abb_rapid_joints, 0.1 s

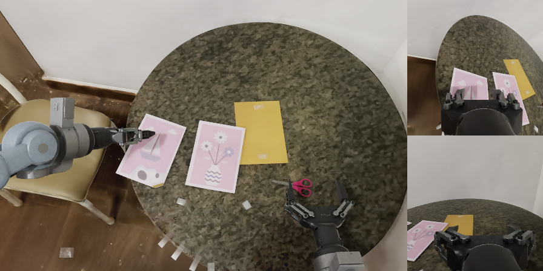R joints -98 81 34 127 9 -14 -4, 422 -227 105, 96 10 -27, 11 -99 0, 103. L joints -26 -21 84 -102 -120 20 -3, 518 183 72, 45 -55 -70, -21 -83 52, 59. Camera 151 0 910, 41 3 -91, 8 -100 0
T_ROB_R: MoveAbsJ [-97.5,80.9,34.4,127.1,8.6,-13.7,-3.8], vmax, fine, tool0;
T_ROB_R: g_MoveTo 103.2;
T_ROB_L: MoveAbsJ [-26.1,-21.3,84.2,-102.3,-120.0,19.9,-3.4], vmax, fine, tool0;
T_ROB_L: g_MoveTo 59.3;

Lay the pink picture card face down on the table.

T_ROB_L: MoveAbsJ [-19.8,-11.6,86.5,-100.6,-121.3,15.5,16.6], vmax, fine, tool0;
T_ROB_L: g_MoveTo 49.5;
